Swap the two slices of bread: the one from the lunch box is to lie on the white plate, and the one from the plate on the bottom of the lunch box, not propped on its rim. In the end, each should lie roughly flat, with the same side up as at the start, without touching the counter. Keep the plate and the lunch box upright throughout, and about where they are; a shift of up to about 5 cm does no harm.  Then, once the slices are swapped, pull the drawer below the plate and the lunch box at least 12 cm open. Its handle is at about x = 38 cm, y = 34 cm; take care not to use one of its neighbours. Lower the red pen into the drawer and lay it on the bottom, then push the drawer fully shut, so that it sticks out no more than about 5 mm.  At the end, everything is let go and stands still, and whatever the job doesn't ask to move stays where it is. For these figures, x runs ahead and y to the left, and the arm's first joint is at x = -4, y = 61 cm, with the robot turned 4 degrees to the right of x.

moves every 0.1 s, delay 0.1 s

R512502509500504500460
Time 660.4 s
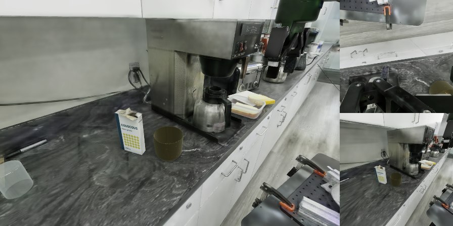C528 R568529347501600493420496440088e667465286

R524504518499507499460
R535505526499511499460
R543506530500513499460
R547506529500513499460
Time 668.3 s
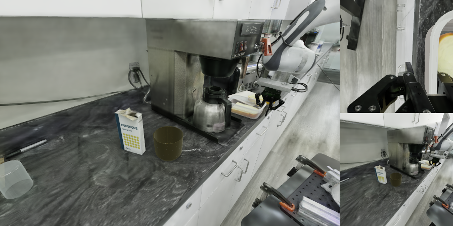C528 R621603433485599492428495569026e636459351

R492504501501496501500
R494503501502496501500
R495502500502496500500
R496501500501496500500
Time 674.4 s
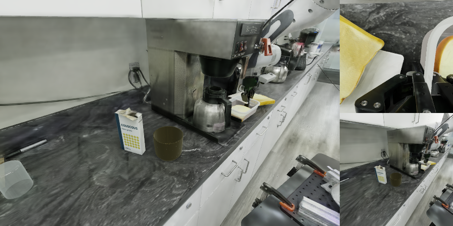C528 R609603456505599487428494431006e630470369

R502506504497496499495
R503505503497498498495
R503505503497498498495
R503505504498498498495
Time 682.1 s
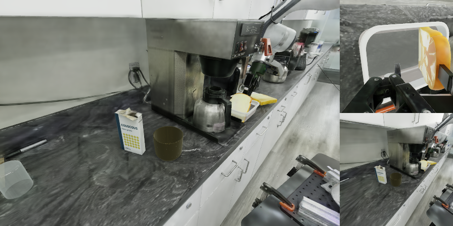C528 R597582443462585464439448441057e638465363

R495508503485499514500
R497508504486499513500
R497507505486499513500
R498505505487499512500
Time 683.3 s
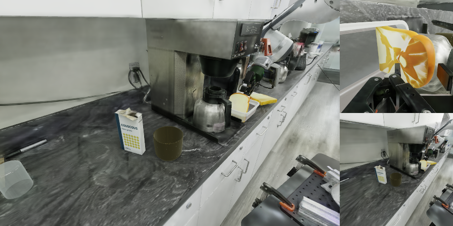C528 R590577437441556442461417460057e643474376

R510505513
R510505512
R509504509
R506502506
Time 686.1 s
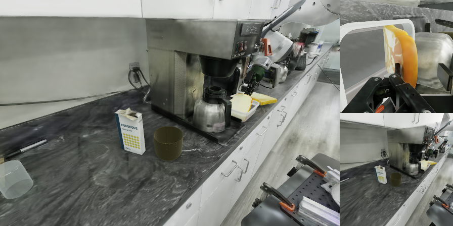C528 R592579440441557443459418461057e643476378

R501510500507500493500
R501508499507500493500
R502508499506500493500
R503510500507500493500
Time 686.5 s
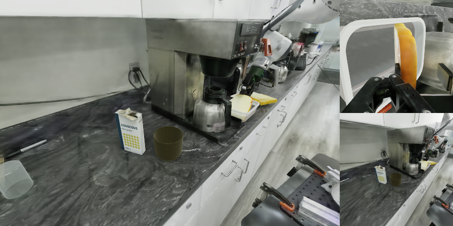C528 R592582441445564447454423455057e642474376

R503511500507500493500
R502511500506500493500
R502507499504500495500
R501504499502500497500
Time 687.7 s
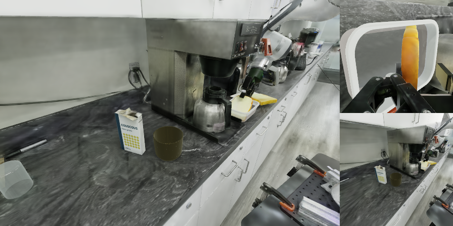C528 R593586441451573453448432449050e640471372

R499500500500500500460
R500500500500500500464
R500500500500500500473
R500500500500500500482
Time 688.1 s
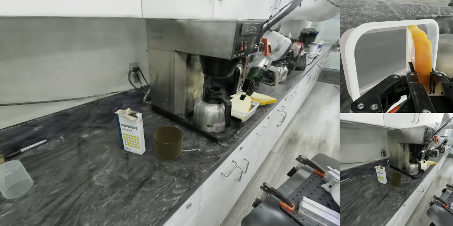C528 R593586441451573453447432449018e640471372

R500500500500500500488
R500500500500500500488
R500500500500500500489
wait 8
R505494506
R511488512
R514472515
R515458516
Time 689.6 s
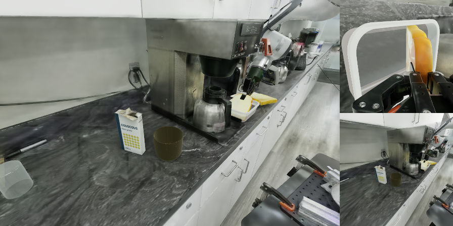C528 R594585442452574453447433449012e640471372

R514446513
R513440512
R515451512498505502490
R517463513498510503490
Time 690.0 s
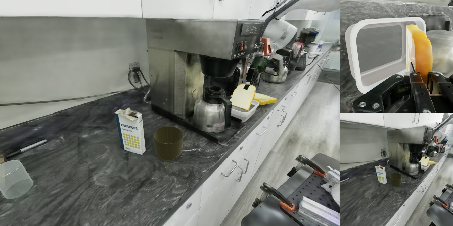C528 R598571446451574454446433449012e641469369

R519481515498517505490
R519492516498522507490
R519499517498525508490
R519503517499527508490
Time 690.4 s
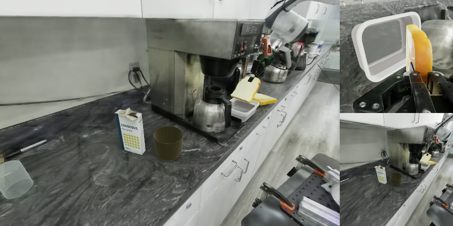C528 R604565451444574462440432457012e644467366

R518503517499528508490
R517502516499528507490
R517501516500528507490
R517500516500528507490
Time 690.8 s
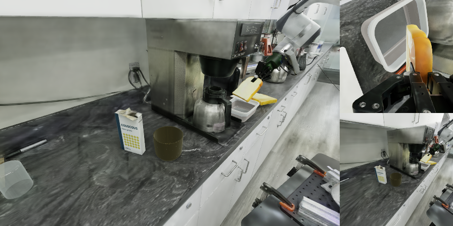C528 R610568456432570478434429475012e647465364

R518499516500528507490
R519499516500528507490
R519499517500528507490
R519500517501528507490
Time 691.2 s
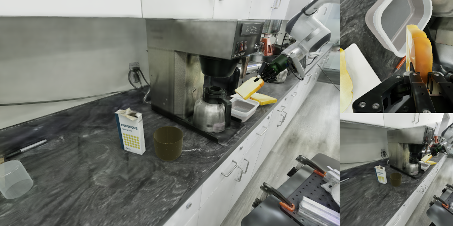C528 R616569462426567498433426493012e648464361

R520500517501528507490
R520500517500528507490
R521499517500528506490
R521499518500528506490
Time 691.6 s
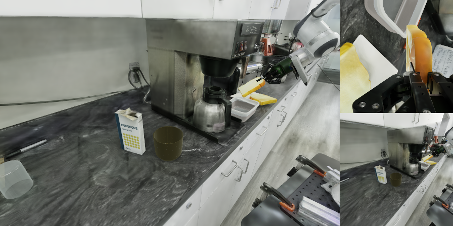C528 R622571466425564516437423508012e649462358

R521499518501527506490
R522499518501527507490
R522500519501527507490
R521502519501527507490
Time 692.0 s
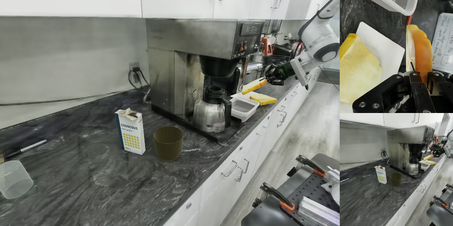C528 R628572471429561537445421525012e648461356

R517511520503526507490
R511519519505523507490
R505519515505516505490
R501523514505511504490
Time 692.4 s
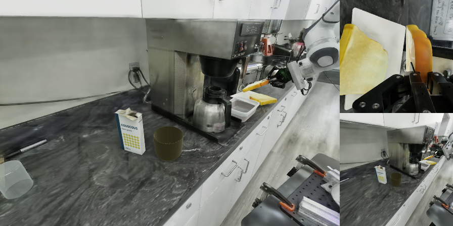C528 R635575476438556556459417538012e648461356

R500523515505508503490
R500522516506507502490
R500520516506506502490
R500517516505505501490
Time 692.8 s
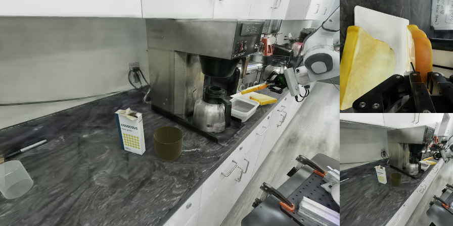C528 R635581477442552563467414540012e648463359

R500511514504503501490
R499508514505502501490
R499507515505501501490
R498508516506501501490
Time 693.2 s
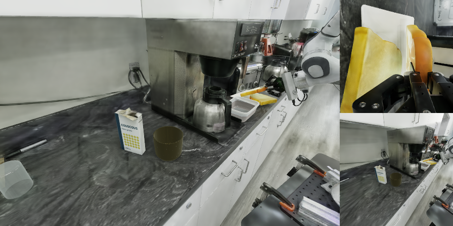C528 R635586478444550566470414540012e649464362

R498509516506500502490
R498508516506500502490
R499505516506500502490
R500502516506500501490
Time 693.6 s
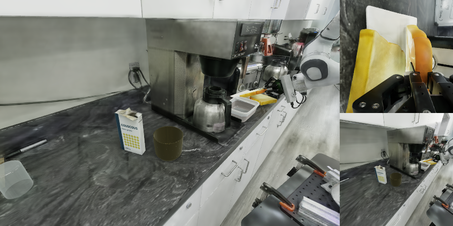C528 R634588478444550567470413540012e649465364

R501499516505500501490
R501498516505500501490
R501498516505500501490
R501498515505500501490
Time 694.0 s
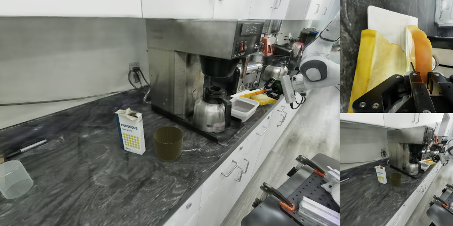C528 R634589478444549567470413539012e649466365

R502500513504500501490
R503501509
R503501505
R502500502
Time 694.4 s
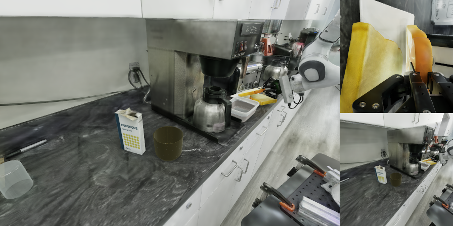C528 R634588481443546568471411536012e650467367

hold
R500498499
R499498498
R499498498
R499498498
R499498498
R499498498
R499499498
R499499498
R499499500494500495538
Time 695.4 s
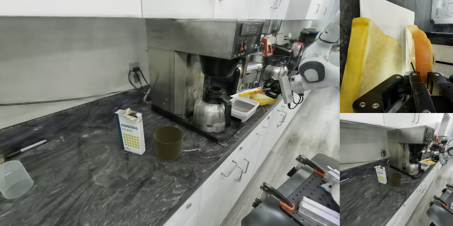C528 R635589482443546569471411535012e650468367

R499500502488500490538
R500502500483500486537
R500501500482500486528
R504503495484501487520
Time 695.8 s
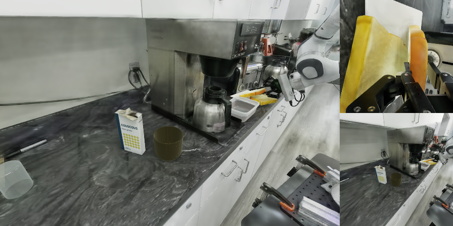C528 R635590482447556564464417543035e648467366

R510506490486501489511
R517504483490502493500
R521501478493502495500
R524497471496503499500
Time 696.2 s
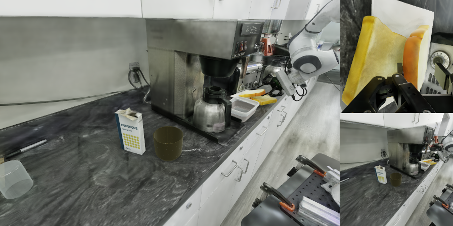C528 R637590480453567557457426552051e646465364

R525494466497503502500
R523492462498506507500
R520492462499508510500
R516493465499509512500
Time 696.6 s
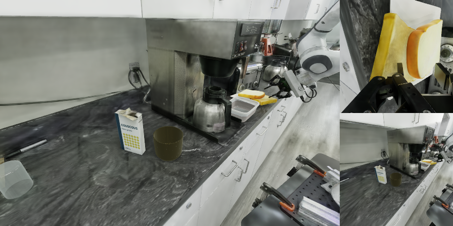C528 R644589472454568558461426555051e647463360

R509494474499507509500
R507495478500506507500
R505495482500505507500
R505496484500505507500
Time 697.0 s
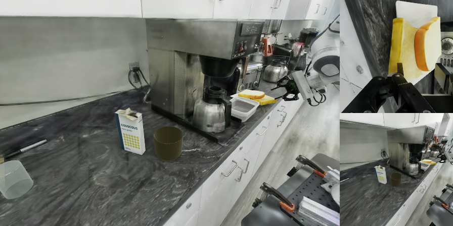C528 R648589465453564561472424558051e649461355

R506496485500504506500
R506497486500504505500
R505496487500504505500
R505496488500504505500
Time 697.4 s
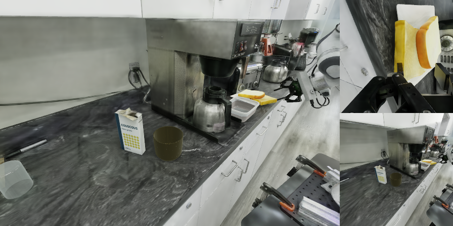C528 R650588462452562562478423559051e649460353

R505496488500504505500
R504496491500503504500
R502497493500502503500
R501497495
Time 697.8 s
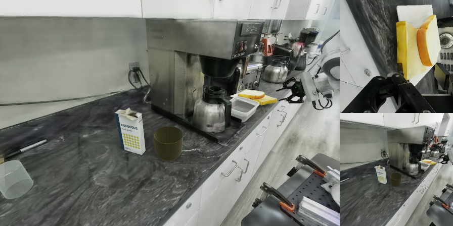C528 R651588460452559564483422560051e650459352

R500497497
R501497497
R501498497
R501498497
R501498498
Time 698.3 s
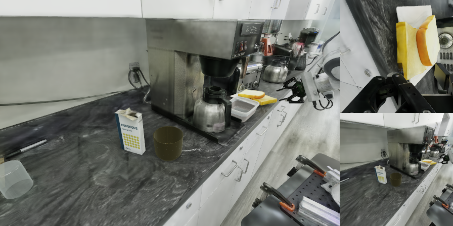C528 R651588459451559564484421560051e650459351

hold
hold
hold
hold
